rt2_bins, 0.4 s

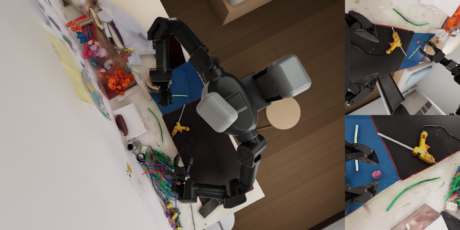R 265 -206 52, 17 34 -92, 89 -47 -1, 48. L 307 153 158, -55 -67 -49, -77 18 62, 85. Camera 296 -43 1484, -2 -5 -100, -89 47 0

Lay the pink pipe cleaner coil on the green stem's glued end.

0 128 128 128 128 128 128 122 128 128 128 128 128 128 22
